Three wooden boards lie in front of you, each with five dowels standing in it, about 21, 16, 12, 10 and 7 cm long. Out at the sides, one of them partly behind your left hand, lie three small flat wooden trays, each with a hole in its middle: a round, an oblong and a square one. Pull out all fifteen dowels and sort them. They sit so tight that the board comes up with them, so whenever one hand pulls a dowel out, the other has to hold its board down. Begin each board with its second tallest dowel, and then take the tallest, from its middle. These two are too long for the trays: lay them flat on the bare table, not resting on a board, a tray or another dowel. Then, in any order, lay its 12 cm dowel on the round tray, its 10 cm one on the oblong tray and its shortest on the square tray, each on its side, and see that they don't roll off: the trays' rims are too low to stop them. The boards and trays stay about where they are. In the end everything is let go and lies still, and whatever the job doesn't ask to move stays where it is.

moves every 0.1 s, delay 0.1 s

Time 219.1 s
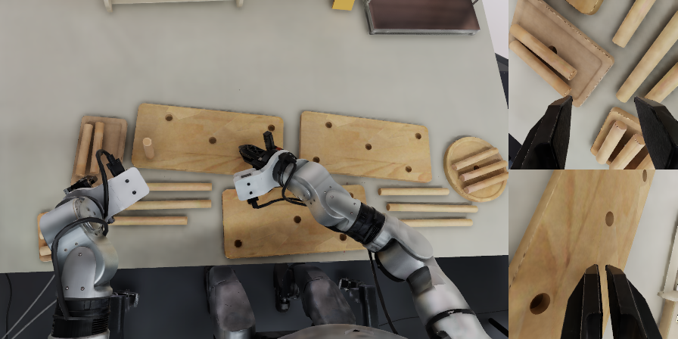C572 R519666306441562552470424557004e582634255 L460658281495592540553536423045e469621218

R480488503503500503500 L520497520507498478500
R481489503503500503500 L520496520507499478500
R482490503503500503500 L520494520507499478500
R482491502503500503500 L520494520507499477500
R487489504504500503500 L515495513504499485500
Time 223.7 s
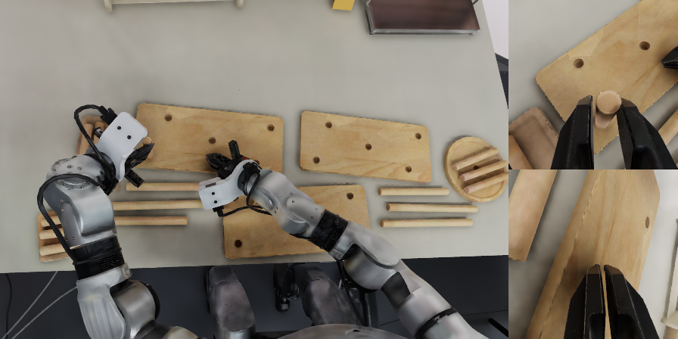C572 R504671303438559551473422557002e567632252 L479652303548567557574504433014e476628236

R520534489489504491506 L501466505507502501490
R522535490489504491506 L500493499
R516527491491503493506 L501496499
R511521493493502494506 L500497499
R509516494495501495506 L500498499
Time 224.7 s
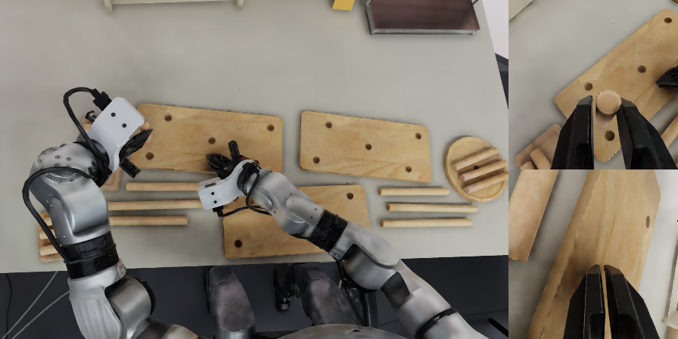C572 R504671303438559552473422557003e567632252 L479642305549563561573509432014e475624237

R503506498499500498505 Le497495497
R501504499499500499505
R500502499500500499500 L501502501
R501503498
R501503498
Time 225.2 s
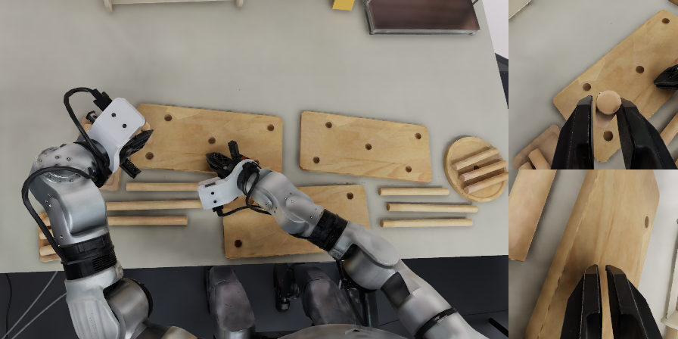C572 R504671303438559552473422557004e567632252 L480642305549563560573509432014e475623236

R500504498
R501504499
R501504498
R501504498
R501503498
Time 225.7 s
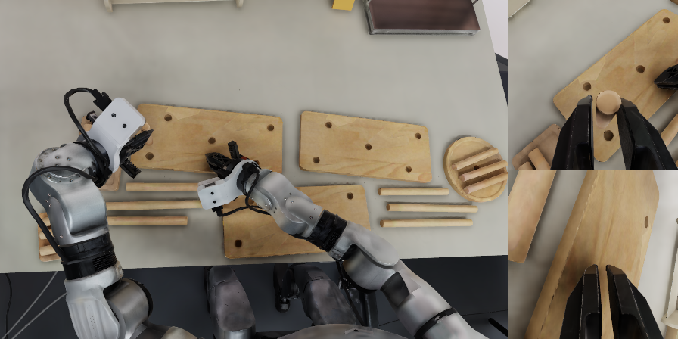C572 R504671303438559552473422557005e567632252 L480642305549563560573509432014e475623236

R501503499
R501503499
R501503499
R501503499
R501502499
R501502499
R501502499
R501502499
R501502499
R501502499
R501502499
R501502499
R501502499 L499503501502502506490
R501502499 L499506502503504511490
R501502499 L499510503504506517490
R501502499 L499513504504508520490
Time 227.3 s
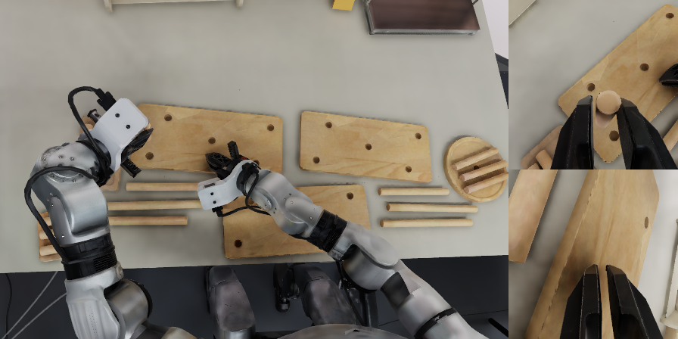C572 R504671303438559552473422556005e567632252 L479642306546564561570516430014e475623236

R501502499 L499514504504509521490
R501502499 L500514503505510522490
R501502499 L501513503505510521490
R501502499 L500513502505511521490
R501502499 L498512502505511521490
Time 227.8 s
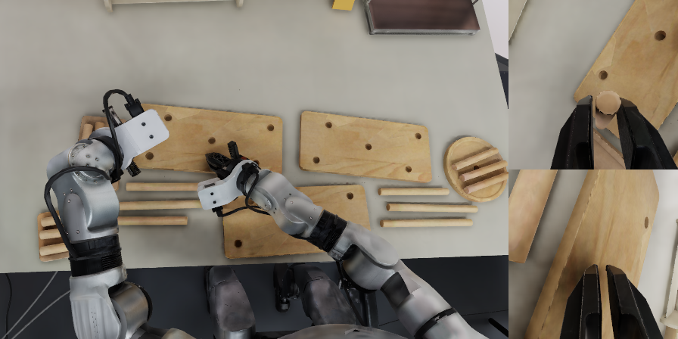C572 R504671303438559552473422556005e567632252 L479647307534572561551541424014e475623236

R501502499 L497512501504511521490
R501502499 L496511501504510521490
R501502499 L495511501504510521490
R501502499 L495511500504511521490
R501502499 L494512500504512521490
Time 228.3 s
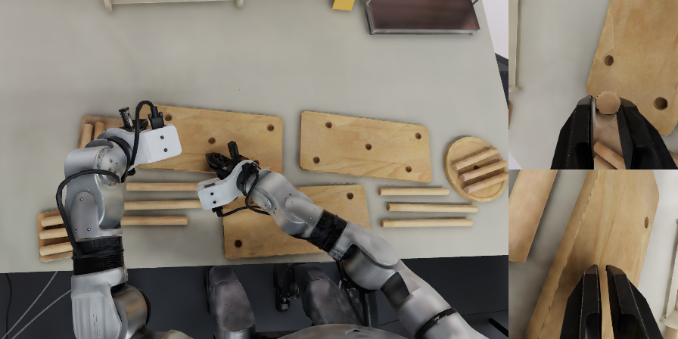C572 R504671303438559552473422556005e567632252 L477652308521575562523558422014e474623235

R501502499 L493512499504512521490
R501502499 L492512498504512520490
R501502499 L491512497504512520490
R501502499 L491512497504512520490
R501502499 L491512497503512520490
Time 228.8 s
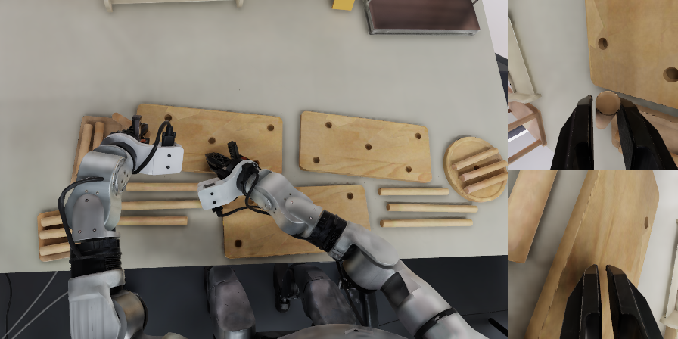C572 R504671303438559552473422556005e567632252 L475656308510575565489566426014e474623234

R501502499 L490512496503513519490
R501502499 L490512495502513519490
R501502499 L490512495502514519490
R501502499 L490512494502514518490
R501502499 L490512493502514518490
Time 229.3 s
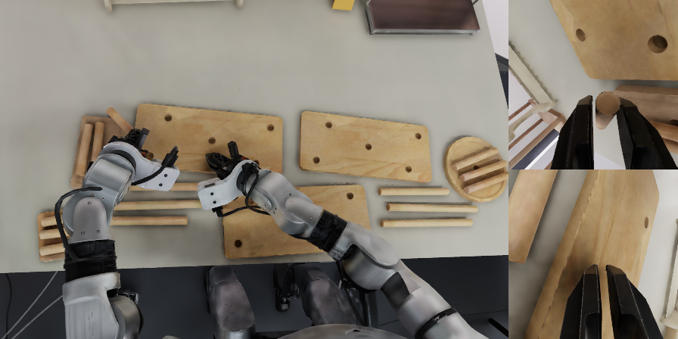C572 R504671303438559552473422556005e567632252 L471660307504573568456562435014e473621233

R501502499 L490509493501515518490
L491510492500516518490
R501502499 L491509492500516517490
L489508491500515517490
L488506491500516517490
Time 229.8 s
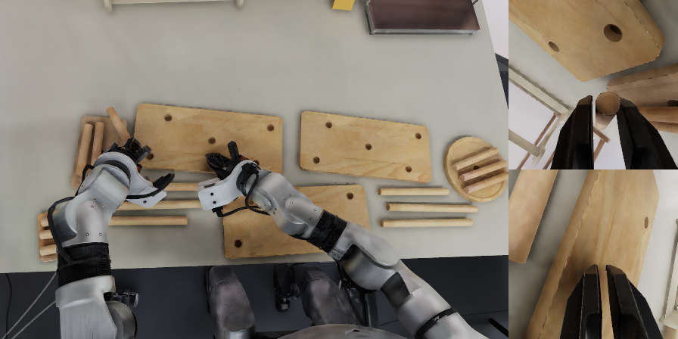C572 R504671303438559552473422556005e567632252 L467663304502572569427548451014e472619232

L488506491500516517490
L485506490499516517490
L483506490499516518490
L483506489498515517490
L484505490498513514490
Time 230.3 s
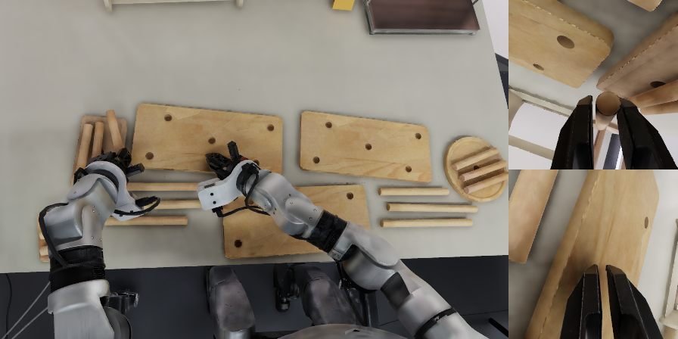C572 R504671303438559552473422556005e567632252 L462664301502573569408529472014e472616231

L487502493498511512490
L490502495499506508490
L490502495499505507490
L490502494499505506490
L489503493498506507490
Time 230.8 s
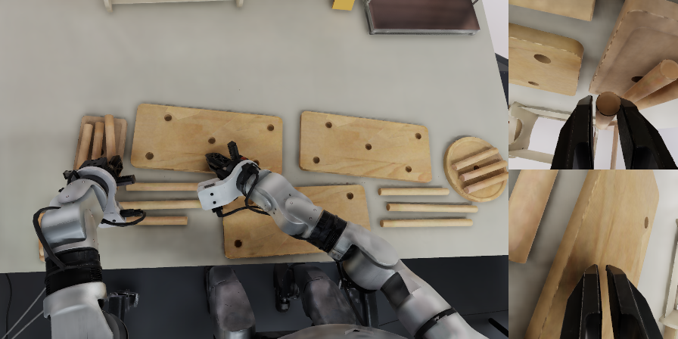C572 R504671303438559552473422556005e567632252 L459665298503574567402517486014e471615230

L489501493498507508490
L490501495498506507490
L492501497499503505490
L494501498
L496501499
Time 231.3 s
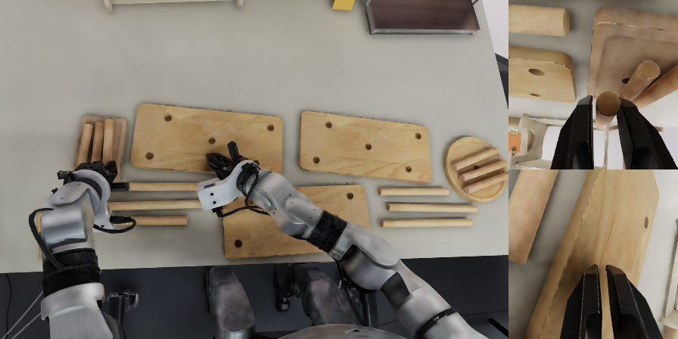C572 R504671303438559552473422556005e567632252 L457665297504576565401510494014e471614230

L496501499
L495502499
L497501499
L498501499
hold
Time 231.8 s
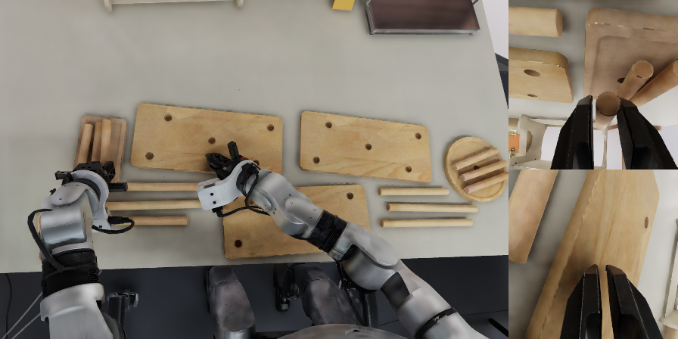C572 R504671303438559552473422556005e567632252 L456665296502576565401508494014e471614230

hold
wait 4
L500506501
L499512501
L499514501
L499514499500501501490
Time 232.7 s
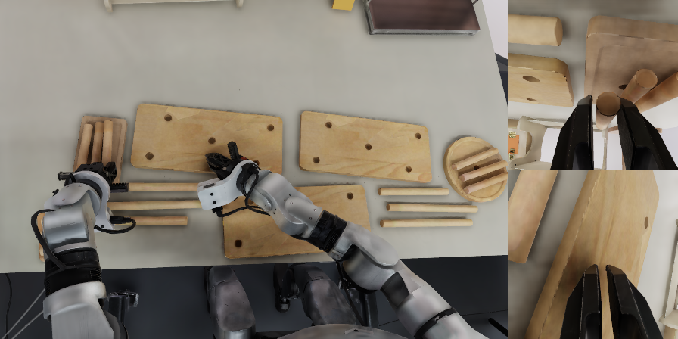C572 R504671303438559552473422556005e567632252 L456668297503576565401509494014e471615230

L500510499
L500507499
L500504499499501500514
L500503499
L500502499499500500505
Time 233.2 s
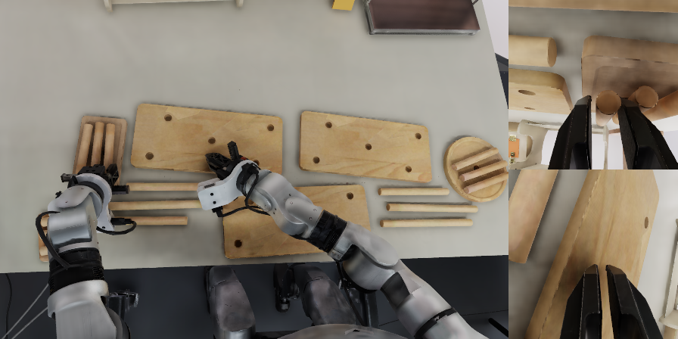C572 R504671303438559552473422556005e567632252 L456671297503575566400508495021e472617231

hold
R499498500500499500500 L501498499
R498494501 L500495499e500491501
R498486501 L499486499e499486499
R498477501 L498481499500498500500
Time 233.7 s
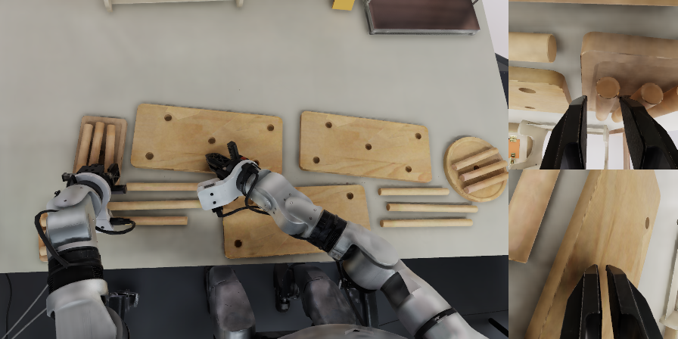C572 R504671303439560551471423557005e567632252 L456669297503576565400508496022e472615231

R495465497501498504517 L503482495497496497500
R491455495502496506517 L507480495495494495500
R490455486502494506509 L508481489492493493500
R492460482501494506500 L506485485490493493500
R493468484502495506500 L504491485491495494500
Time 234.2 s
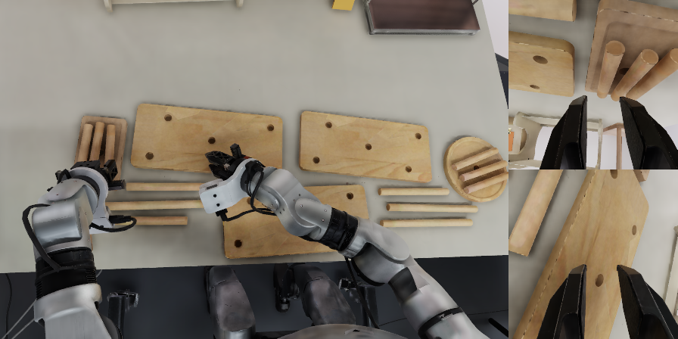C572 R504662298437563545468426559021e571631254 L457660295501580561401511488022e471609230

R496476490502497505539 L502492486493497496538
R497480494503498504539 L498490487495497497538
R497481495503498504525 L498489488497498498524
R497482497503499504506 L500491491498499497505
R497482499504499504500 L501493492498499498500
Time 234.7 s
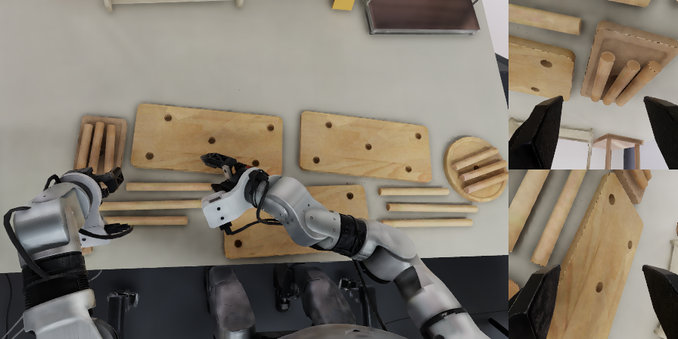C572 R504657292434563540467427560060e575632255 L456656288502585553403513482059e471606229

R497483501504500504500 L502494493498499498500
R497483501504499504500 L500493494
R498484502504500504500 L501493495499500498500
R497484501504500504500 L501494496499500498500
R497485503504500504500 L500496497
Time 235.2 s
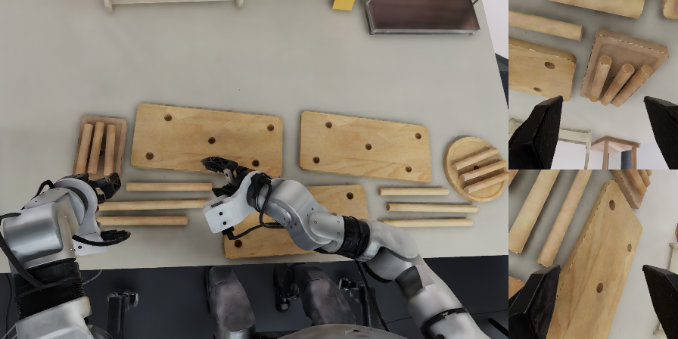C572 R504656290433563539466427560060e575632255 L457654285503586550403515481059e471604227

R497486505504500504500 L498498498
R497487505504500504500 L499498500
R497487505504500504500 L499498500
R496486505504500504500 L499498500
R497488506504501503500 L499498500
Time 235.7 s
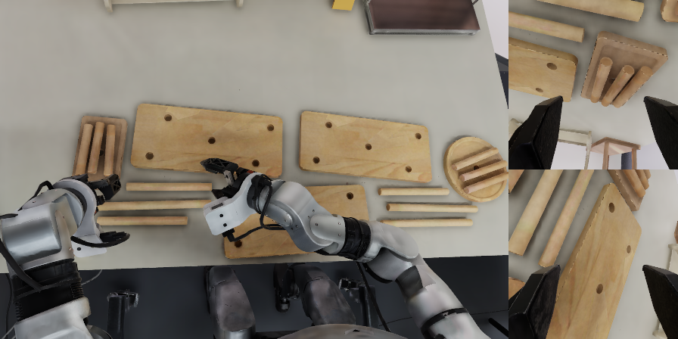C572 R504655289432562539467427559060e576632255 L457654285504587549403515480059e471604227

R498492504503501502500
R499496502
R500497501
hold
hold
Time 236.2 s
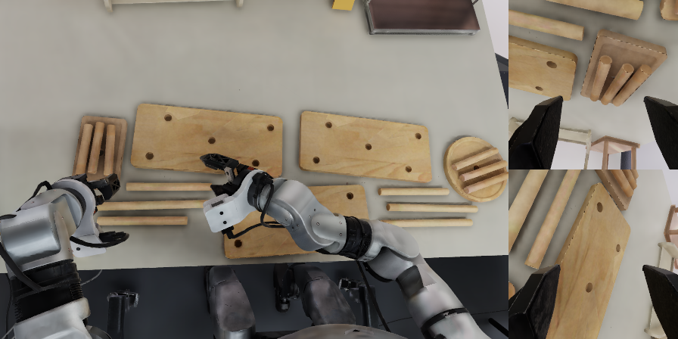C572 R503652290431560541469424557060e576632255 L456653285504587550403516480059e471604227

hold
hold
hold
hold
hold
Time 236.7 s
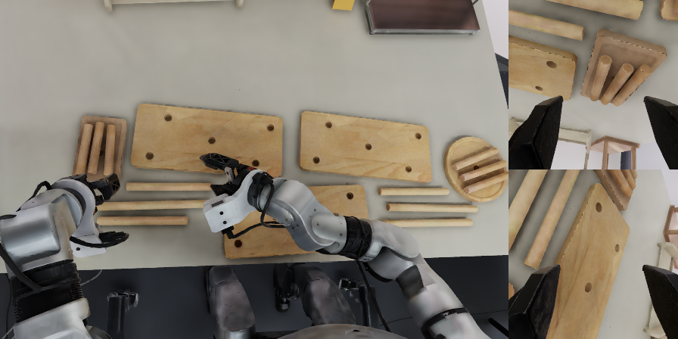C572 R503652290431560541469424557060e576632255 L456653285504587550403515480059e471604227

hold
hold
hold
hold
hold
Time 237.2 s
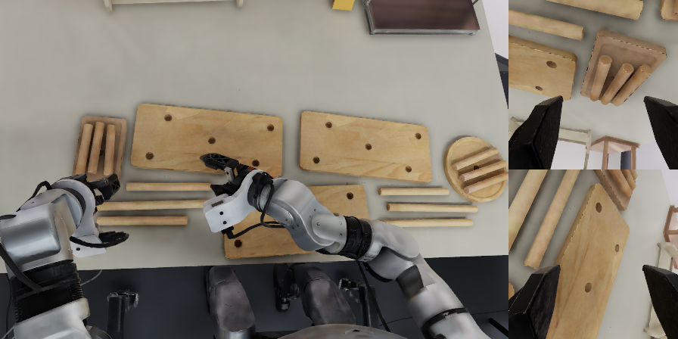C572 R503652290431560541469424557060e576632255 L456653285504587550403515480059e471604227

hold
hold
hold
hold
hold
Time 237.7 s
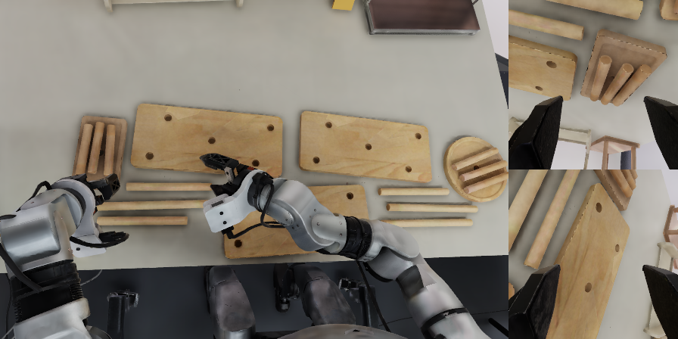C572 R503652290431560541469424557060e576632255 L456653285504587550403515480059e471604227

done
